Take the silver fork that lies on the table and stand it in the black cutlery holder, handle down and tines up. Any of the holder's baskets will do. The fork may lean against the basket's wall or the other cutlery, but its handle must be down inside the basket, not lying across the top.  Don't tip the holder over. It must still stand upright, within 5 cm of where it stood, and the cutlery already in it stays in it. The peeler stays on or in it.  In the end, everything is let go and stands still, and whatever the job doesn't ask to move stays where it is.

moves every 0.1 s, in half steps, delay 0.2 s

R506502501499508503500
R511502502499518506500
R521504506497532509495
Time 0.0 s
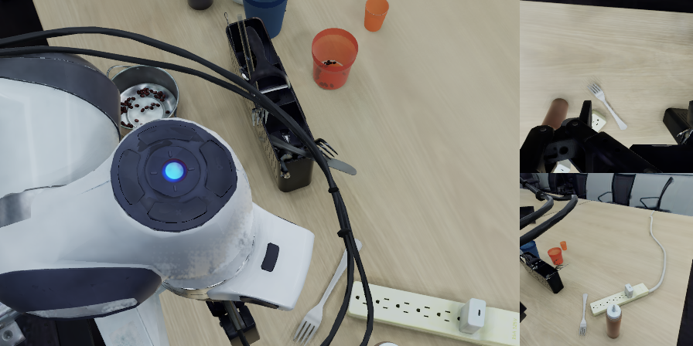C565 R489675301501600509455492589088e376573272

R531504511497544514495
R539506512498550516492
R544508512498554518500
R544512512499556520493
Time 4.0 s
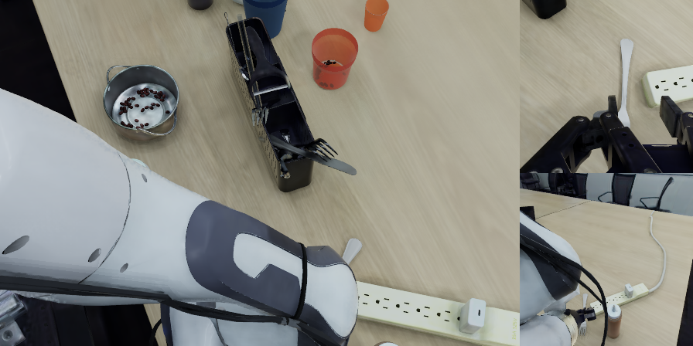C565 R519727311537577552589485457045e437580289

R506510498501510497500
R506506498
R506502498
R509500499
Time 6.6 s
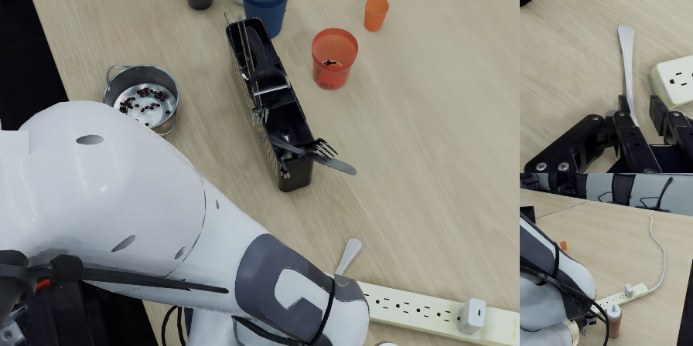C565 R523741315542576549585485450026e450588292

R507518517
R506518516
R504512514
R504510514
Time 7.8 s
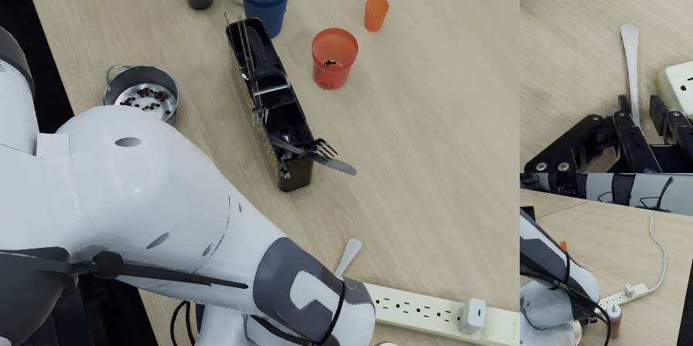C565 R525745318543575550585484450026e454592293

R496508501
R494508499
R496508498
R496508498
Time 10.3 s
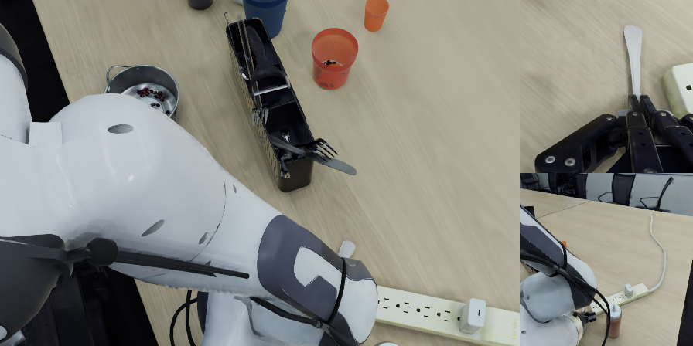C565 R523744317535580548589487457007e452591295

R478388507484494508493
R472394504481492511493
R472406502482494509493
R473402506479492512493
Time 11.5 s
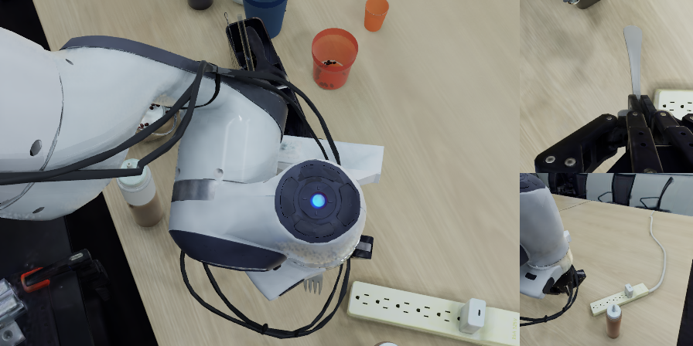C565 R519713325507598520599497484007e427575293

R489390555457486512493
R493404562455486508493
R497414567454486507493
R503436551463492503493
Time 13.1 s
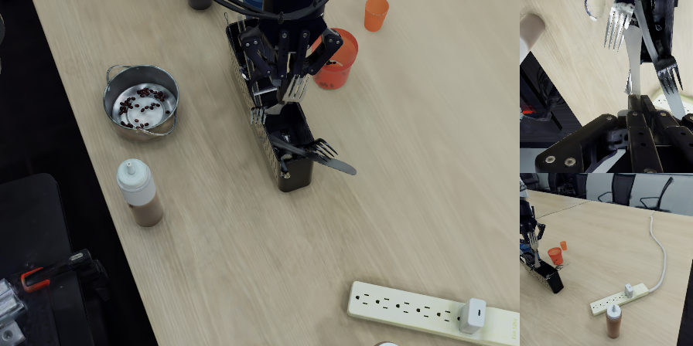C565 R508693368494587451598514513007e435589321

R522466529489502491493
R520464523492502491493
R518464519492504491493
R518464517493504490493
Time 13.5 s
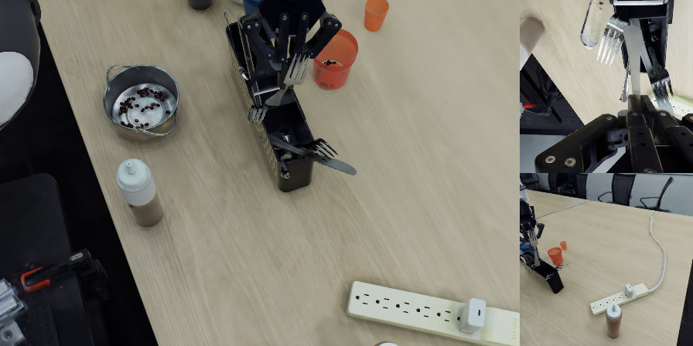C565 R509695374494584446598516514007e438596327

R518464517493504490493
R518464517493502490493
R518462512493504490493
R518462505496504491493
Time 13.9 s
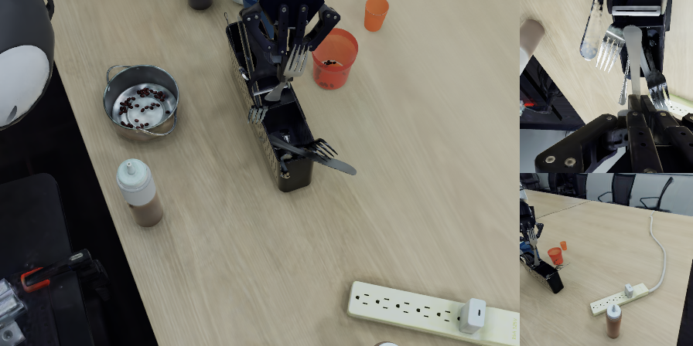C565 R508695377495582443598516514007e439599330

R519460499498504489493
R519458497499504491493
R518458495499504491493
R517458496499504491493
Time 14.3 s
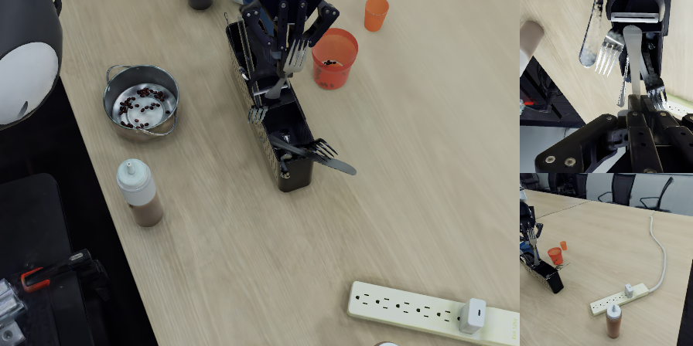C565 R508696379495581442598516514007e439601332

R512464497500504493493
R507474496501504494493
R502484496
R499492496
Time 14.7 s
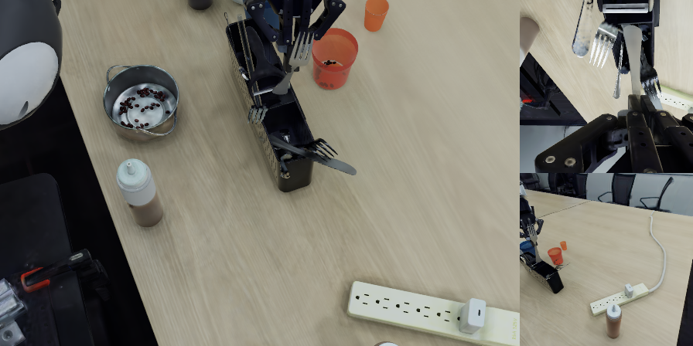C565 R511692379497581441598513513007e439601332

R497498495
R495502496
R495504496
R495504496
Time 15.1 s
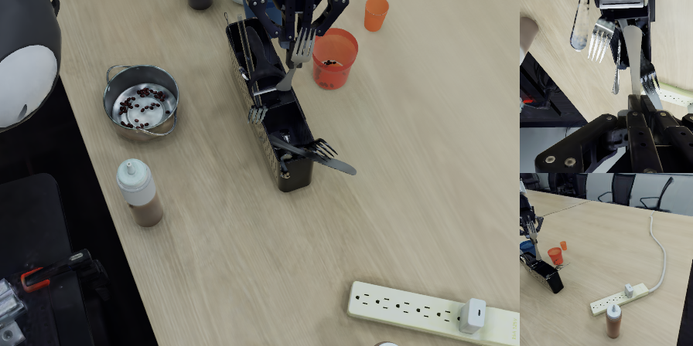C565 R511690379497581442599512512007e439601331

R495504496
R498502497
hold
hold
hold
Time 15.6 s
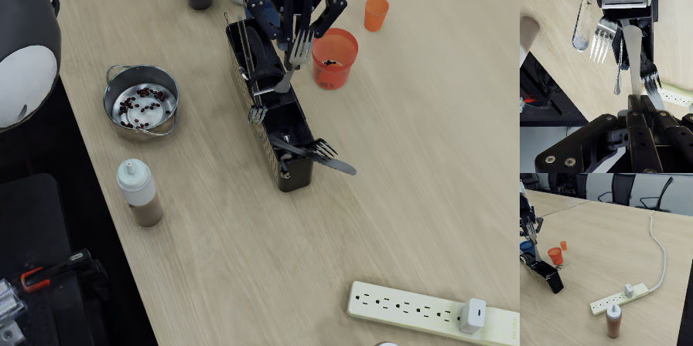C565 R511691378497581441599512512007e439600331

hold
hold
R501502502
R502502503
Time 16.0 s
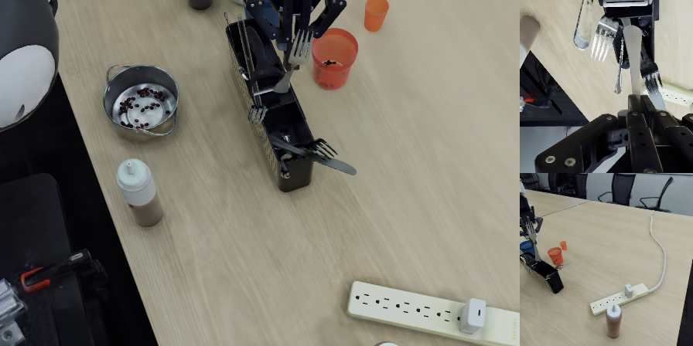C565 R510690378497581441599512512007e439600331

R501514504500498500493
R499526506497496499493
R497536507
R495542511
R496550515494498499493
R498556518
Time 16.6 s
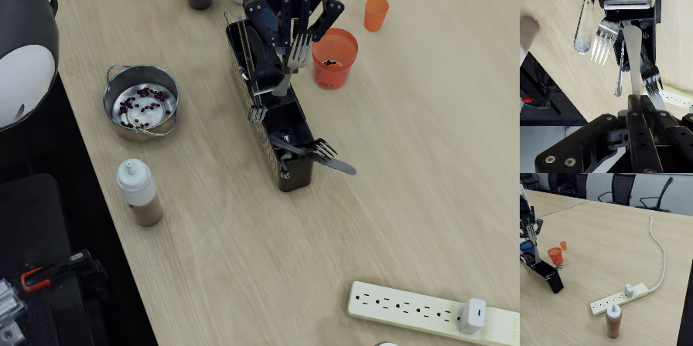C565 R510693378497581441598512513007e439600331

R506570523
R514578524
R516564521
R516560521
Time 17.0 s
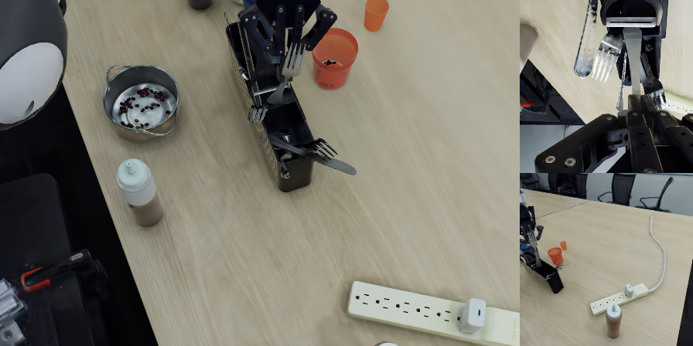C565 R508700379498580440598513513007e440603333

R516550523
R514546524
R513544523
R512540521
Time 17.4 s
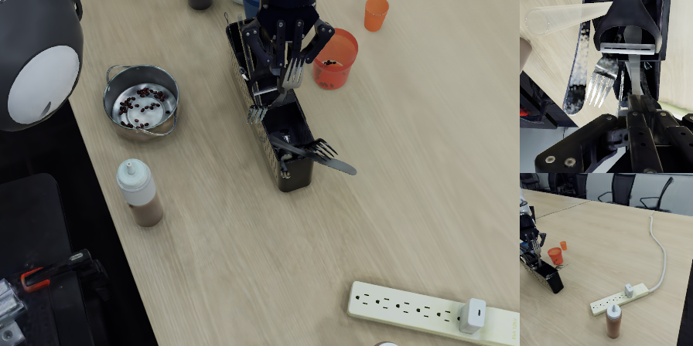C565 R509708380498580440598513513007e441607335

R512534521
R511530519
R511528519
R511528519
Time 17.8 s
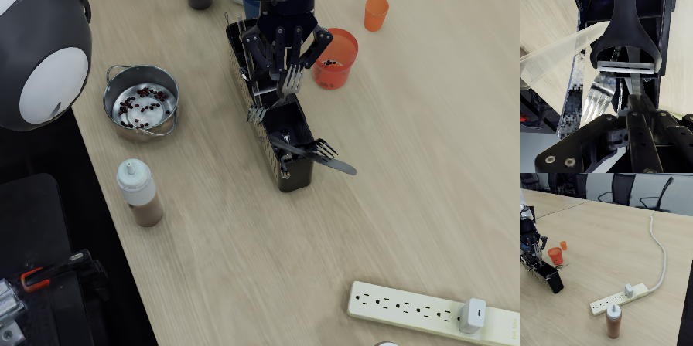C565 R509713381498580440598513513007e442609337

R511528519
R511522519
R511518517
R511512517
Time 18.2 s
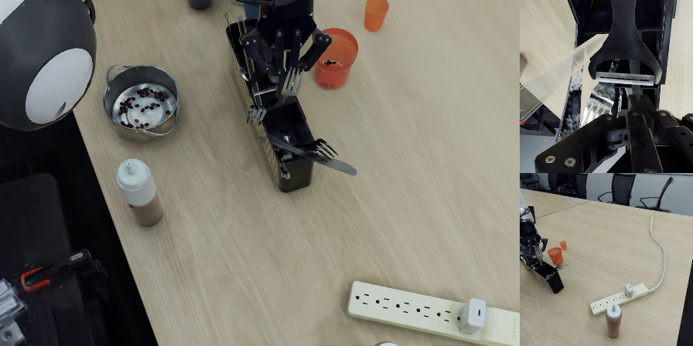C565 R509715382498580440598513513007e443611337

R510510515
R510510515
R510510515
R511508512
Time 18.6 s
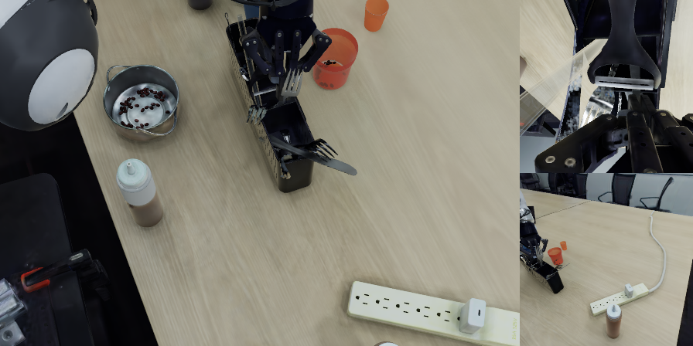C565 R509716382498580440598513513007e443612338

R508504509
R504500507
R499496503
R497496499
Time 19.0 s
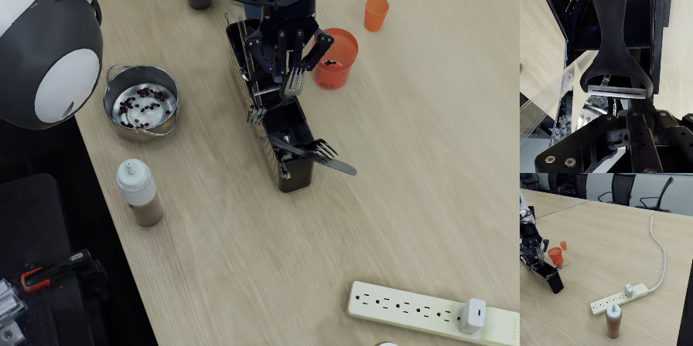C565 R510718384499580439598511514007e443614339

R495496496
R495496496
R495496496
R496498498
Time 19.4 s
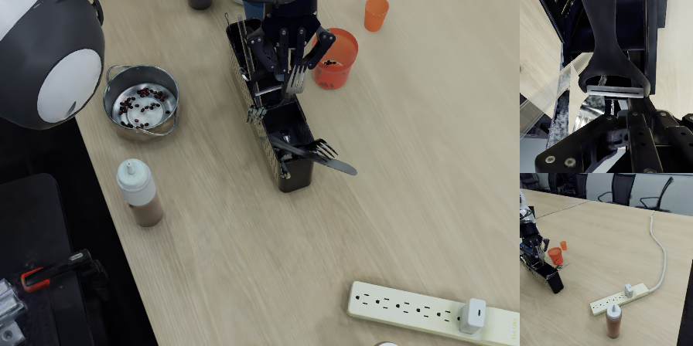C565 R510718384499579439598511513007e443615340

R497498499
hold
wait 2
R499498498501498502517
R499498498501498502517
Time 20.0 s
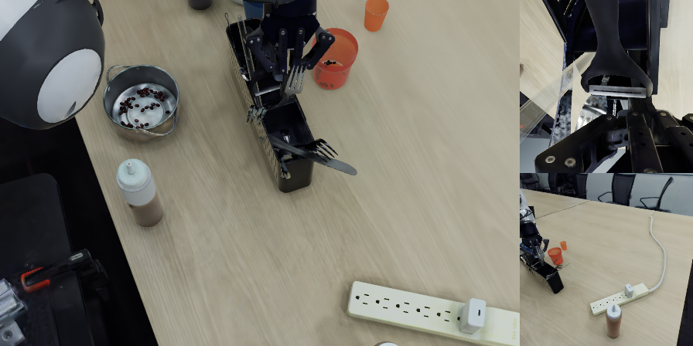C565 R510718384498579439598512513007e443615340

R499498498501498502516
R499498498501498502507
hold
hold
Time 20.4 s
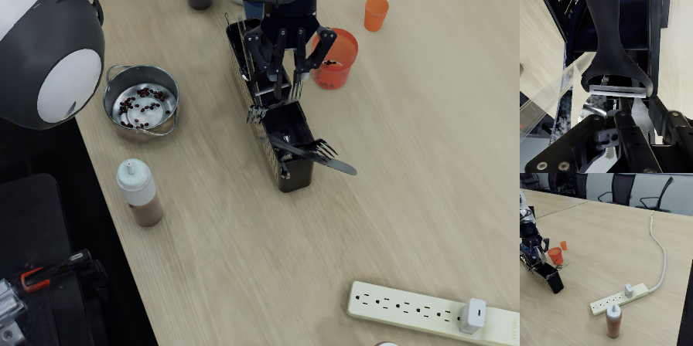C565 R510718384498579439598512513024e443615340

hold
hold
hold
hold
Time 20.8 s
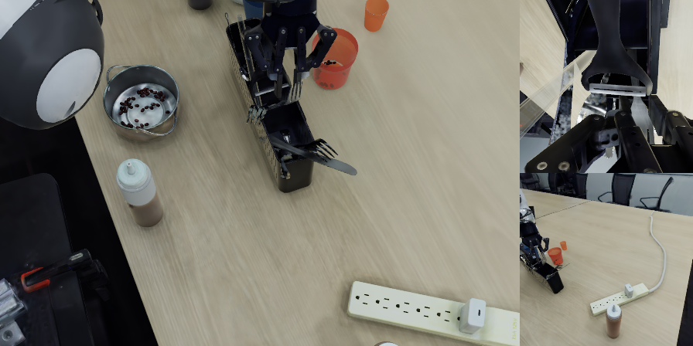C565 R510717384498580439598512514024e443615340

hold
R500474507
R502448521503500501500
R502406539510500501500
R506376559516502502500
R507370565521500503500
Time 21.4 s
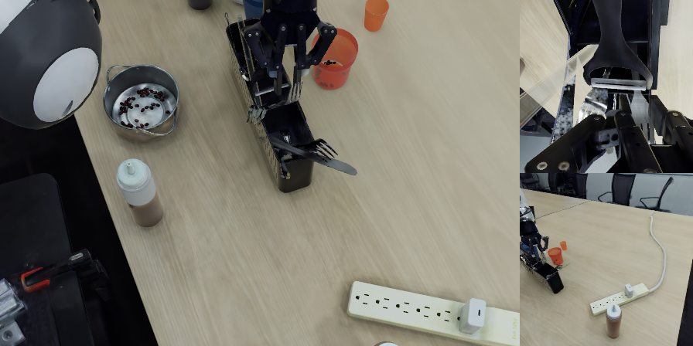C565 R510714385498580440598513514024e443613339

R506378563522500504500
R506424544515500504500
R503464527508500504500
R503496515
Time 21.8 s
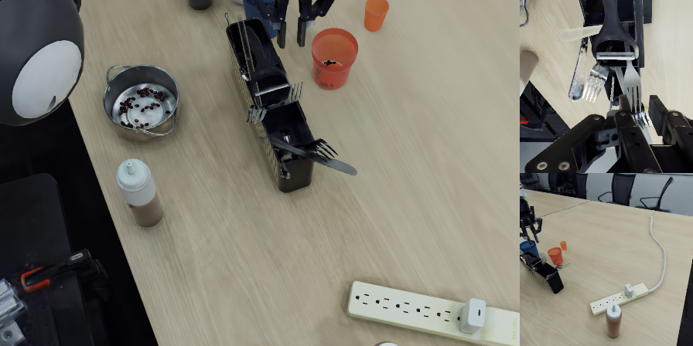C565 R511695393497586449598512515024e441608337

R504510509
R506512508
R506510508
R507508510
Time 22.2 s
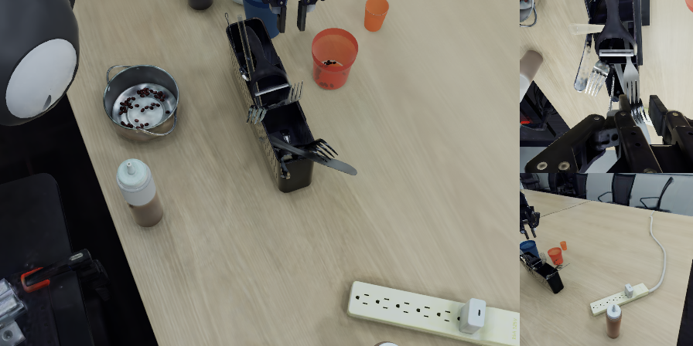C565 R510691394497587451598513516024e440607336

R507504510
R507500507
R505498504
R501496502
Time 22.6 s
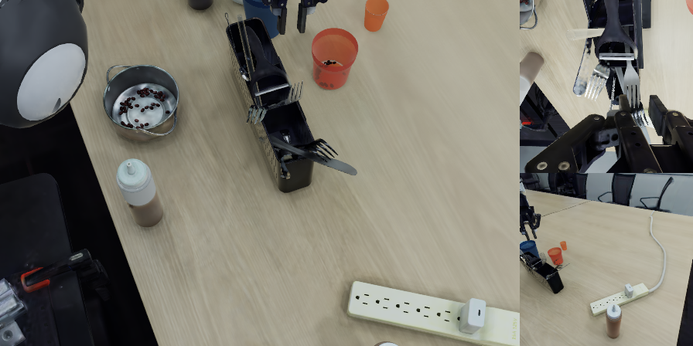C565 R511693395495587451598514515024e441609337

hold
hold
hold
hold
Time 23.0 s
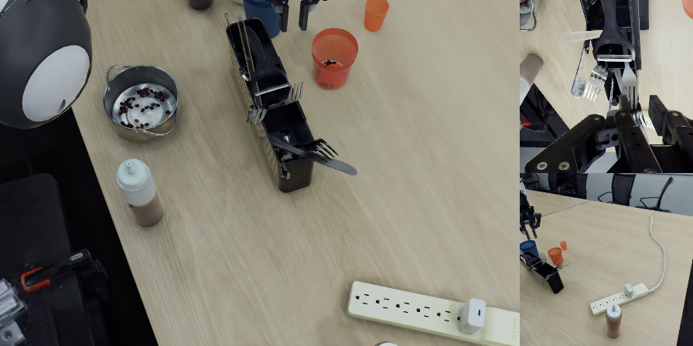C565 R511693396495587451598514515024e442610337

hold
hold
hold
hold
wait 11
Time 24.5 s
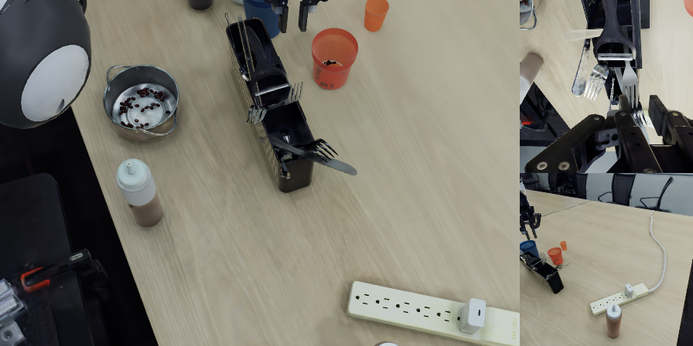C565 R511693395495587451598514515024e442610337

done
